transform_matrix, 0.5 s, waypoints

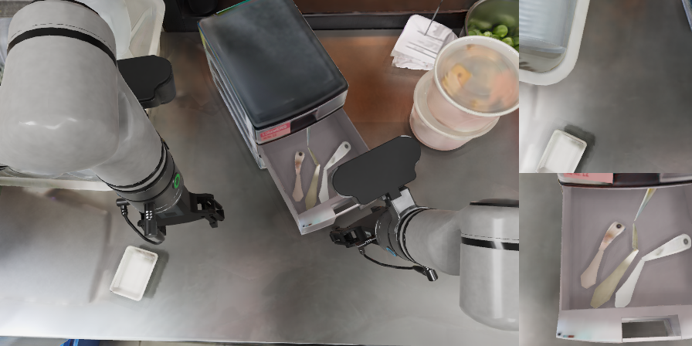R 307 -113 89, 31 16 -94, 46 -89 0, 61. L 277 124 193, 0 0 -100, 18 -98 0, 61. Camera 147 -3 713, 36 6 -93, 3 -100 -5
right matrix: 0.832 0.463 0.306 0.307 0.436 -0.886 0.156 -0.113 0.343 0.004 -0.939 0.089; gripper: 0.061
left matrix: 0.984 0.176 -0.002 0.277 0.176 -0.984 0.000 0.124 -0.002 0.000 -1.000 0.193; gripper: 0.061

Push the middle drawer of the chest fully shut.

right matrix: 0.779 0.466 0.419 0.362 0.412 -0.885 0.218 -0.083 0.472 0.003 -0.882 0.087; gripper: 0.062
left matrix: 0.985 0.173 -0.004 0.277 0.173 -0.985 -0.001 0.123 -0.004 0.001 -1.000 0.193; gripper: 0.062
